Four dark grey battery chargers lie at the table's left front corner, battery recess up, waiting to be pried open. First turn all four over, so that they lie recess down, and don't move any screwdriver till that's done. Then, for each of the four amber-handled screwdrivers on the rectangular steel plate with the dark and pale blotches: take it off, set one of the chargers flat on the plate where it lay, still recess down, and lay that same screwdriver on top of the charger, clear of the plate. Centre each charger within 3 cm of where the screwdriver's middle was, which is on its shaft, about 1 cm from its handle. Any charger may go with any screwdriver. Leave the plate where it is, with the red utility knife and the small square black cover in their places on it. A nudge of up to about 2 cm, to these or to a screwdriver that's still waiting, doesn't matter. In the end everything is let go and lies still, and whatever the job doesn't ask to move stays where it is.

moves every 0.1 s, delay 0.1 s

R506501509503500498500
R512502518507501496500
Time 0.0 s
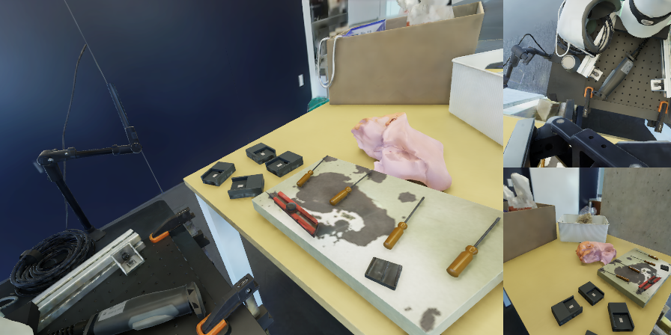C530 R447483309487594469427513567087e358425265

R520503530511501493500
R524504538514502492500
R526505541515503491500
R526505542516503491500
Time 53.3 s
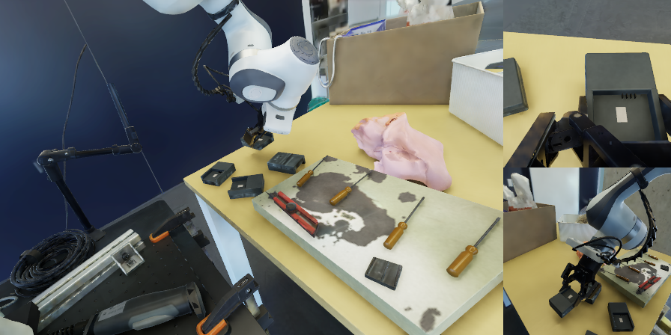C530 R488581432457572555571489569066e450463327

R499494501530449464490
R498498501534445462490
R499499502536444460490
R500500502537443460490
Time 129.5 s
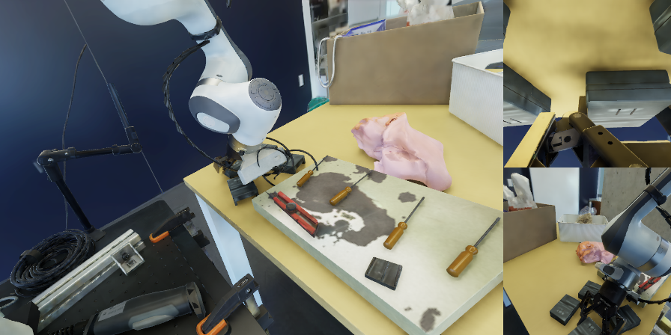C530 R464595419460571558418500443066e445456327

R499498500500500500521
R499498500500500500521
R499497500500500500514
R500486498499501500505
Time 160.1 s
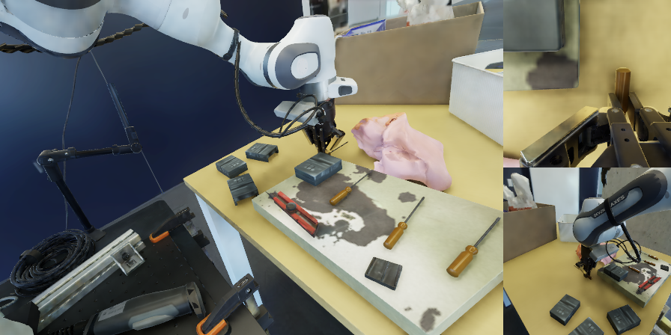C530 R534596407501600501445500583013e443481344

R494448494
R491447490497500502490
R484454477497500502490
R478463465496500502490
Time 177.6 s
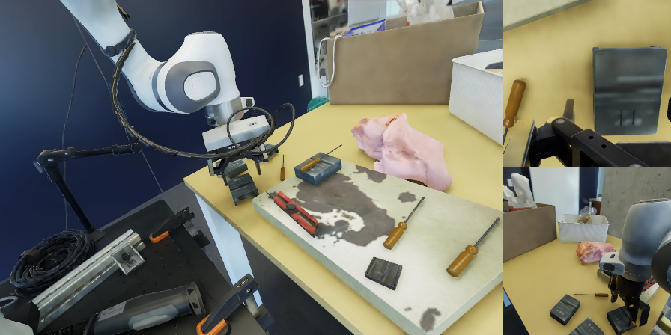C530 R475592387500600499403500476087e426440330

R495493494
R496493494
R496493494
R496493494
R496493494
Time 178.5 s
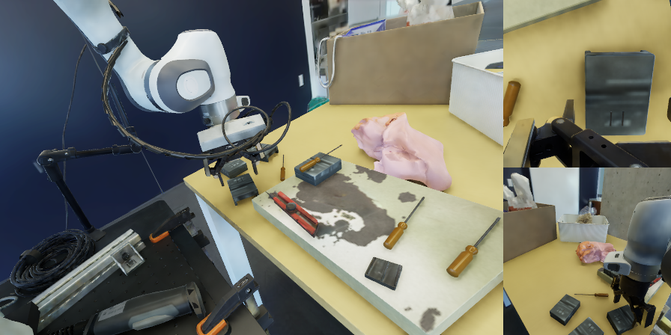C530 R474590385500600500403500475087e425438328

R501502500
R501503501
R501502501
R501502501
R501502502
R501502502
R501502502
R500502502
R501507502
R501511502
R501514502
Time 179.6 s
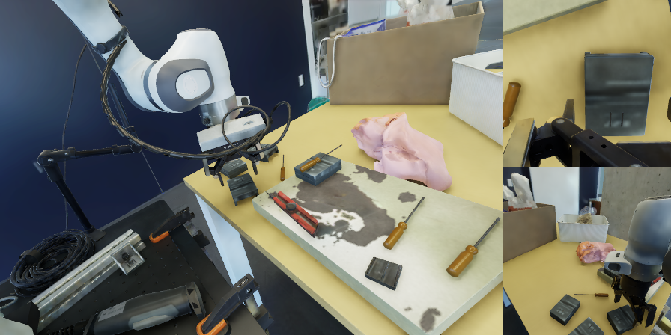C530 R474591385500600500403500475087e425438328

R501515502
R502512502
R502511503
R502511504
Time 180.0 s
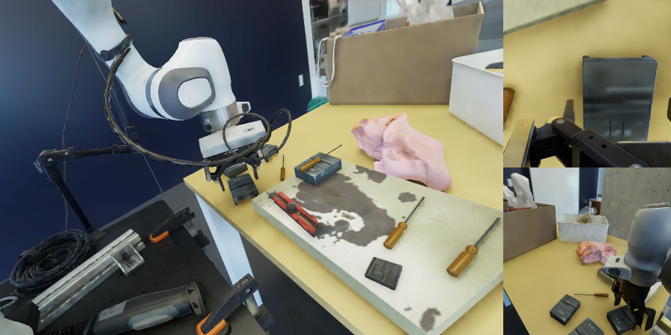C530 R474594384500600500403500475087e426440329

R503510504
R502508503
R502505503
R502503503
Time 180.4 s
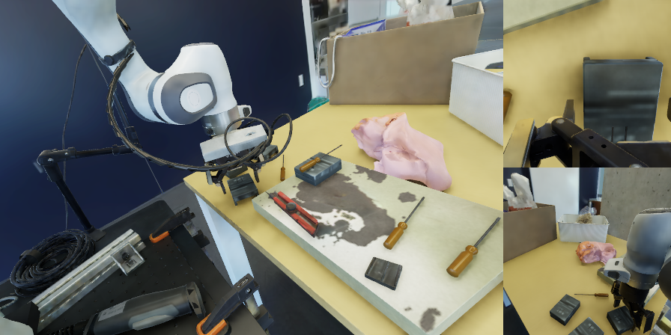C530 R474596385500600500403500475087e427441331

R502502503
R502502503
R501502503
R501502502
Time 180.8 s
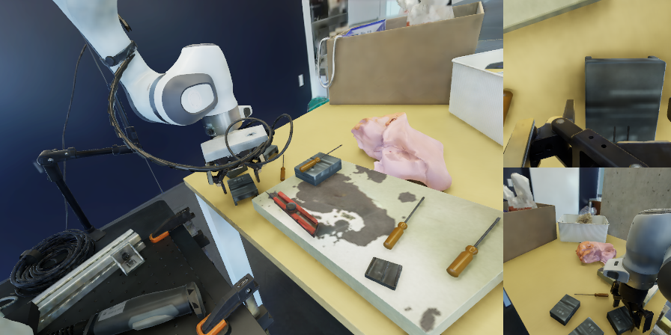C530 R474596385501600500403501475087e427442331

hold
hold
hold
hold
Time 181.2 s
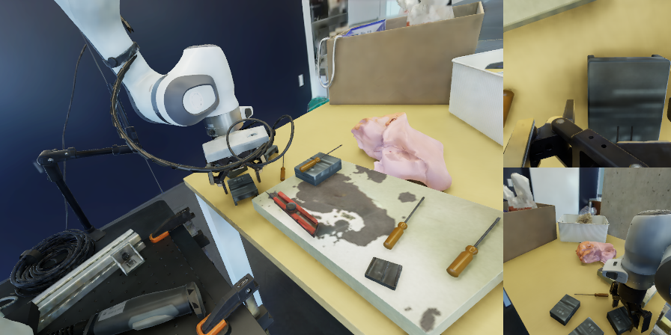C530 R474597386501600500403501475087e427442331

hold
R499499499500500501460
R499500499500500501460
R499499499500500501460
R499499499500500501460
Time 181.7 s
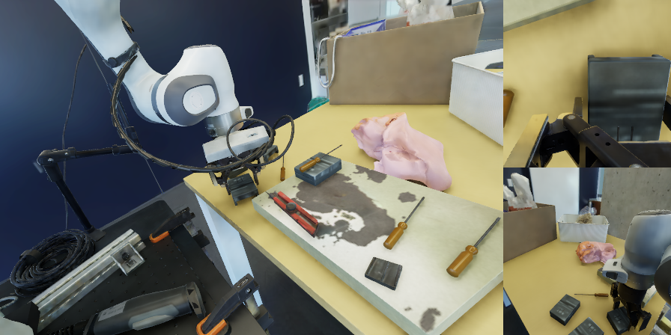C530 R474597386500600500403500475066e427442331

R499499499500500501460
R499498499500500500460
R499487499499500500460
R498476499
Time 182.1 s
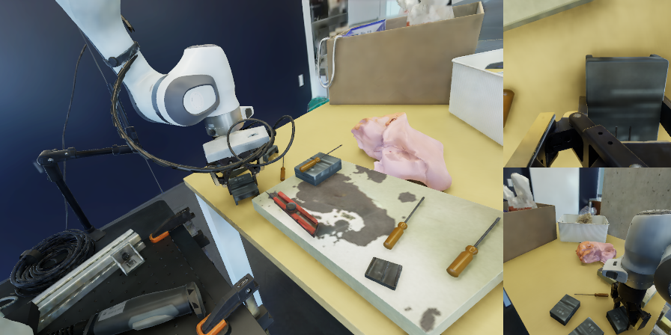C530 R474597386500600500403500475066e427442330

R499462499
R499450499
R498443498
R497441496
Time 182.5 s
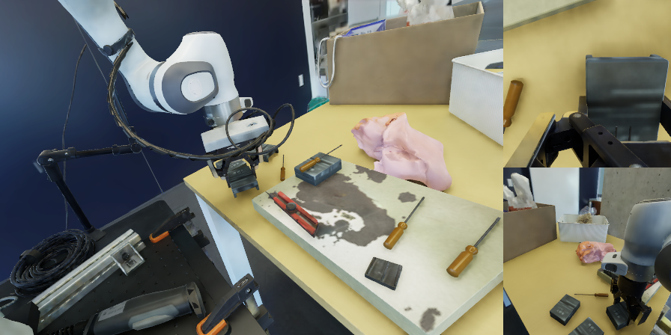C530 R475588387499600500403499475066e425438327

R503446490
R510452484499501499490
R521465477499502499490
R531476472499503499490
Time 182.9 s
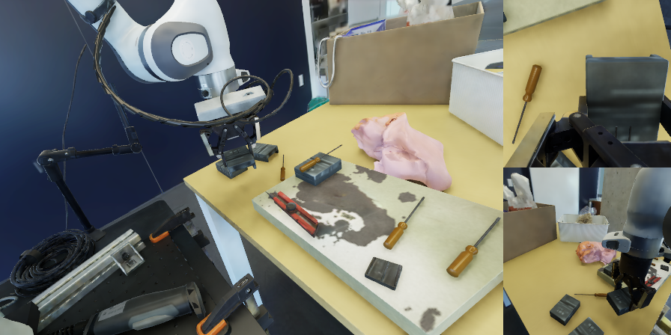C530 R478574386499600501403499476066e421432321

R538485470499504499490
R541491472499504499490
R542494475499504500490
R542496479499503500490
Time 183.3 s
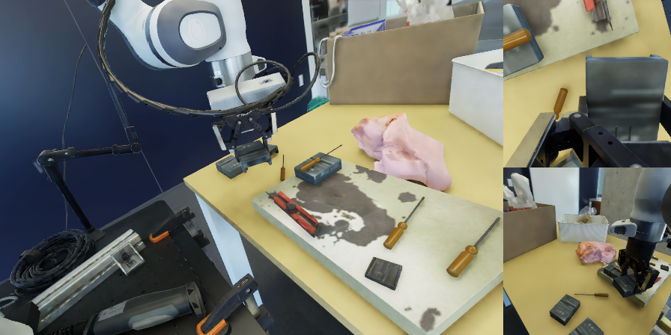C530 R490571377500600501402500480066e423431317

R543498481499503500490
R544500482499504500490
R544502482499504500490
R545502482499504500490
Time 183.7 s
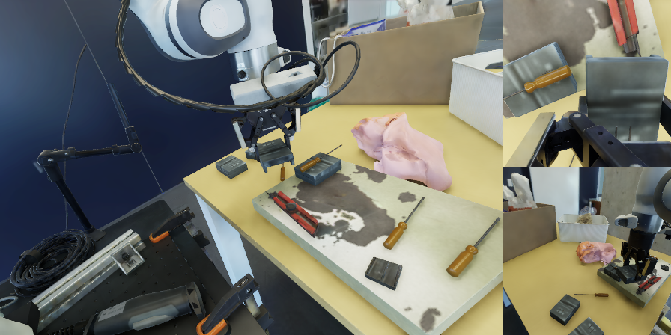C530 R502570371500600500401500483066e427432316

R545502482499504500490
R546502483499504500490
R546502483499504500490
R546502483499504500490
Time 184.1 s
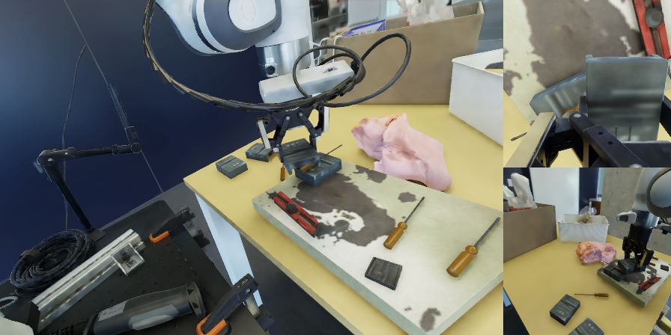C530 R514570364500600500401500487066e432436315

R546504482499504500490
R546505482499504500490
R546509482499504500490
R545512483499503500490
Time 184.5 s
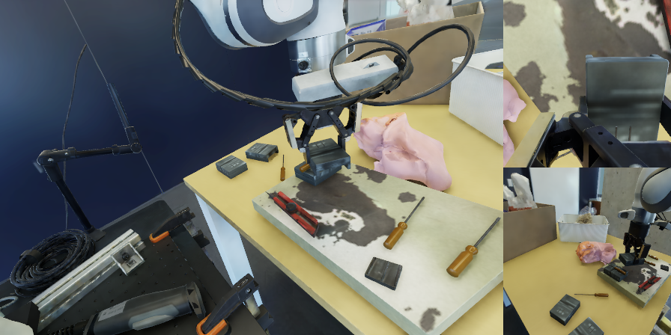C530 R527570358500600501400500491066e438440315

R533511489
R524518494
R516522498499501500490
R512524499
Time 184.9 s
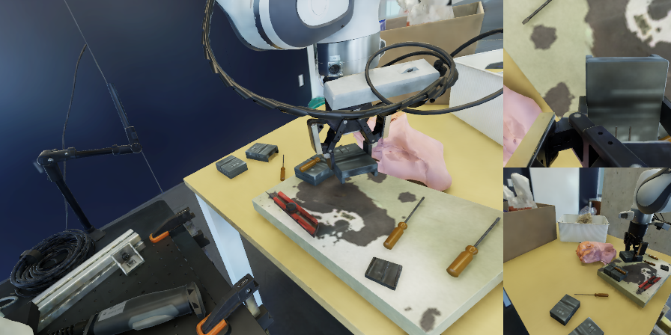C530 R534574355499600500400499493066e443445315

R510518500
R510516500
R509514501
R508513501
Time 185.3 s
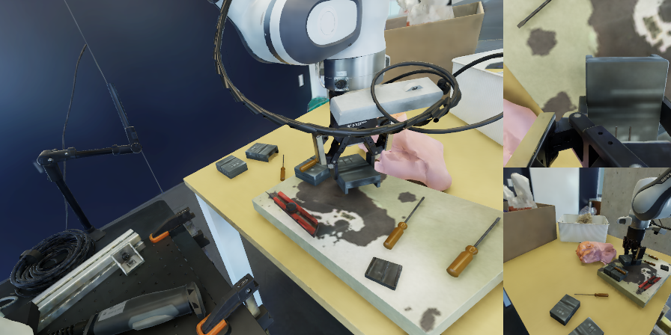C530 R535580354498600500400498493066e446448316

R507513502
R508512502
R508512502
R508512502
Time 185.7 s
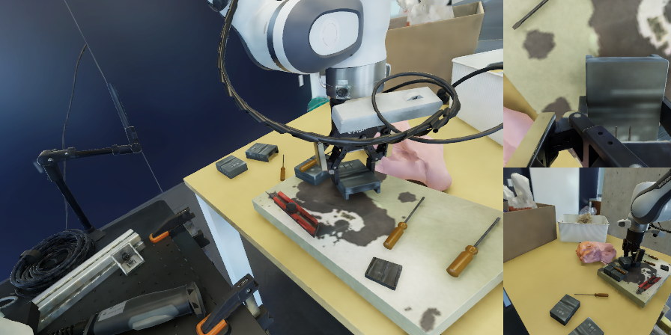C530 R535583354497600499400497493066e447450316

R508511502
R507508502
R507505503
R507503503
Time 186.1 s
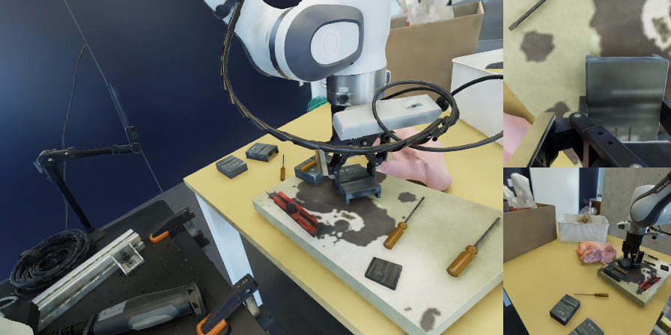C530 R535585354497600499400497493066e448451317

R507502503
R507502503
R507502502
R505502502
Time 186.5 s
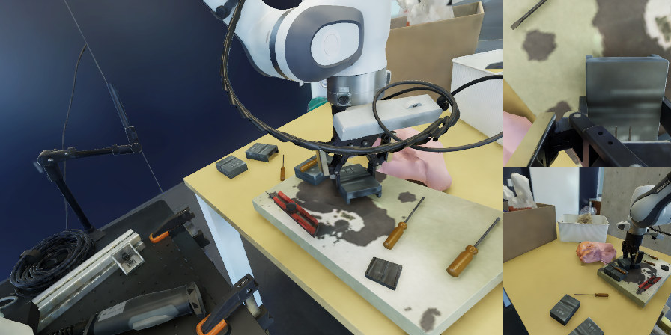C530 R536585354498600500400498493066e448451317

R503502501
R502501501
hold
hold
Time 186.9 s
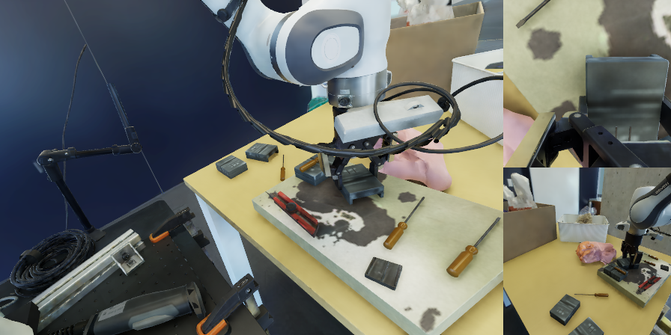C530 R537586354500600500400500493066e448452317

hold
hold
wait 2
R499499500500501500521
R499499500500501500521
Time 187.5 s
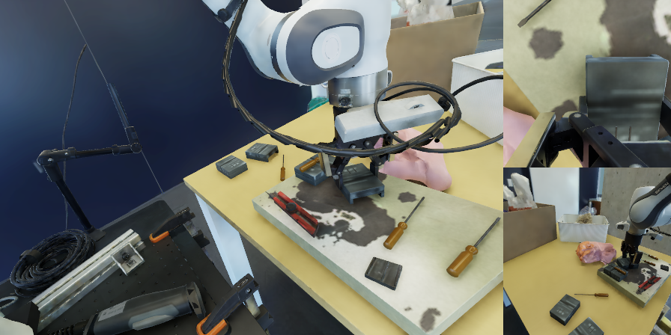C530 R537586355500600500400500493066e448452317

R499499500500501500521
R499498500500501500514
R498486500500501500505
R498475500
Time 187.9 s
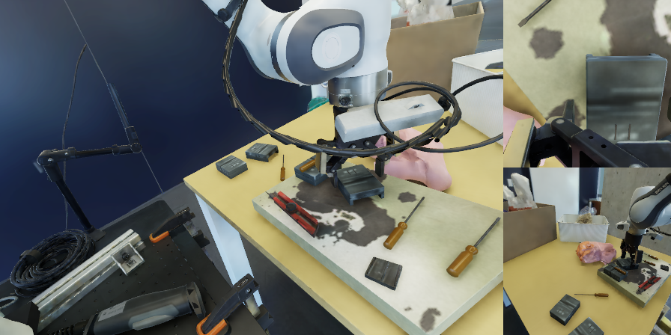C530 R537585355500600500400500493087e448451317

R490469509500502500500
R480466517499503501500
R468472525499504502500
R460480529498505503500
